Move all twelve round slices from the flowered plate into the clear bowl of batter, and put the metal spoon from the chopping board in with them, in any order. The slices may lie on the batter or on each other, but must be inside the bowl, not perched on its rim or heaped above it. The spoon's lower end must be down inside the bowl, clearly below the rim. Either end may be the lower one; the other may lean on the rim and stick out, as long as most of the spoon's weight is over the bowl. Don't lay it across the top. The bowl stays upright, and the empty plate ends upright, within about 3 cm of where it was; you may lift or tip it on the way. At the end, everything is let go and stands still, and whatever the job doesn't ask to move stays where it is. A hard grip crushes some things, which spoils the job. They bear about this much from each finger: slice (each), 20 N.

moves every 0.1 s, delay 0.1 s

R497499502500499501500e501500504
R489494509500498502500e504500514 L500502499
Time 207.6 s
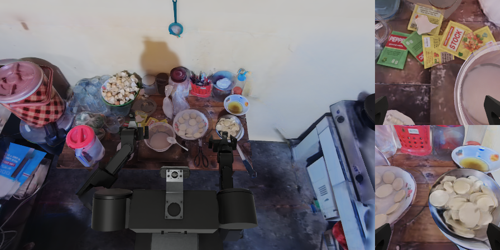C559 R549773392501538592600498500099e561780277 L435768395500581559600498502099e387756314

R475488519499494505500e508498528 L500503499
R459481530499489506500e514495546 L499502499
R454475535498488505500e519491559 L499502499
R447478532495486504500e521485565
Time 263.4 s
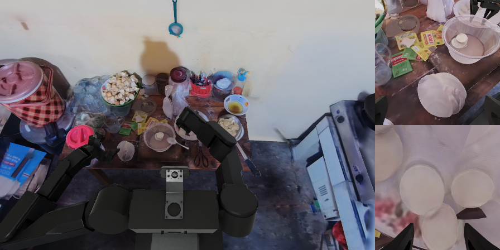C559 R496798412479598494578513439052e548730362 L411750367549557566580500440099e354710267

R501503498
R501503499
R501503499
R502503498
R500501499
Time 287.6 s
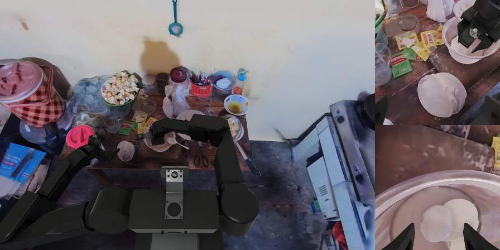C559 R458789392481597513477483596050e536706369 L411750367549557566580500440099e354710267

R507454506506497499500
R514438514508496499500
R530446526509497499500
R538461528509498499500
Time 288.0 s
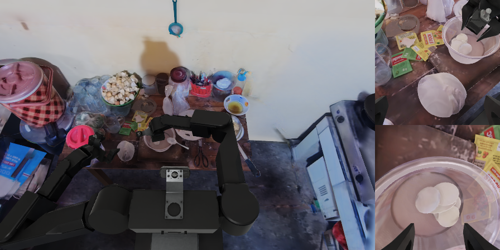C559 R464771397484596522472474592050e542698370 L411750367549557566580500440099e354710267

R547481531509498498500
R553491534509497497500
R557500539510498496500
R560509540510498495500
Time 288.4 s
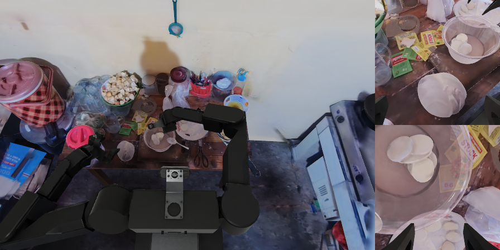C559 R479770408484593533466464587050e552693370 L411750367549557566580500440099e354710267

R558518538508499495500
R558523542509501495500e523508496
R557529541509501495500e519513496
R556537536507501496500
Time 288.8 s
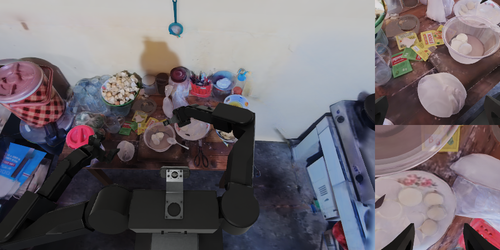C559 R496777423486588545459453578050e559695369 L411750367549557566580500440099e354710267

R554544533506501495500
R552544535506502495500
R542537530503503496500
R530531522501504497500
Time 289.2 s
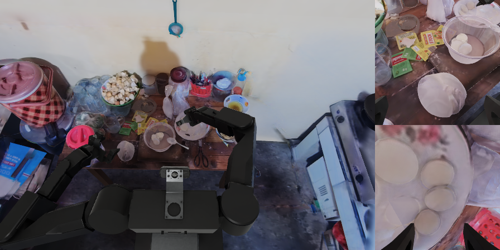C559 R514795435489585551456450575050e559703369 L411750367549557566580500440099e354710267

R510516514
R502509507
R502504504
R505503504
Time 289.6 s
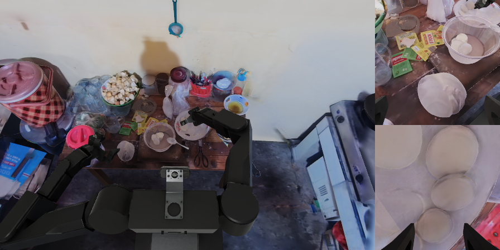C559 R515798438490585552457449575050e556706369 L411750367549557566580500440099e354710267

R503502502
R502502500
R501502499
R501502499
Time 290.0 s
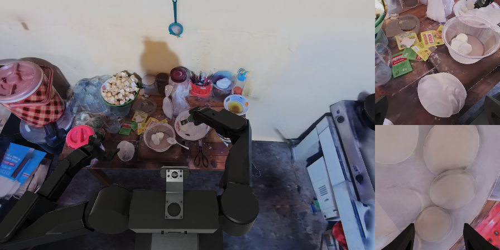C559 R515798439491585552457449575050e556706369 L411750367549557566580500440099e354710267

hold
hold
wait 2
R501502501499500501500
R502504502499501502500
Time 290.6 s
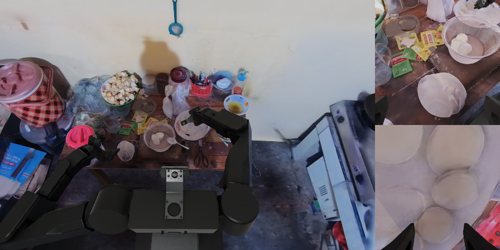C559 R515799439490585551457450575050e556707369 L411750367549557566580500440099e354710267

R504505503
R504505502499502501500
R502502502
hold
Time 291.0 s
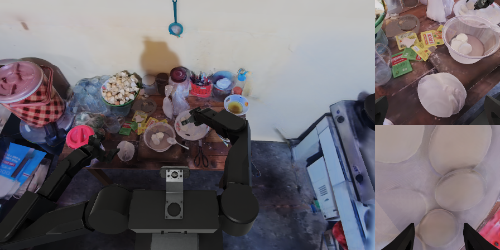C559 R516800439490585551459450576050e555708369 L411750367549557566580500440099e354710267

hold
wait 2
R500500500500500501495
R500500500500500501495
R501501500500500500495
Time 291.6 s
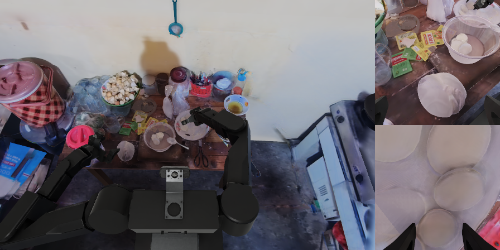C559 R516800439490585551459450576045e555708369 L411750367549557566580500440099e354710267

R501501500500500500495
R501501500500500500495
R501500500500500500495
R500500500500500500495
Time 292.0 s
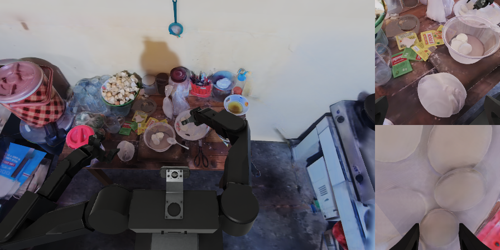C559 R516800439490586551459450576040e555708369 L411750367549557566580500440099e354710267

R501500500500500500495
R498496498499499500495
R496492495499497500508
R493481494499498500500
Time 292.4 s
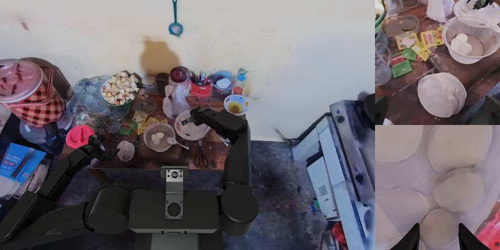C559 R516800438490586550458451576040e556706369 L411750367549557566580500440099e354710267

R490473490498498501500
R483454486496500504500
R478439483495503505500
R466436479495502505500
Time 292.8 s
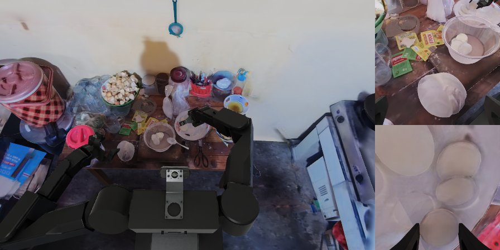C559 R512790432491590543461457581040e558701369 L411750367549557566580500440099e354710267

R457444472494500506500
R452458466494500505500
R449464463494500505500
R443471461493499505500
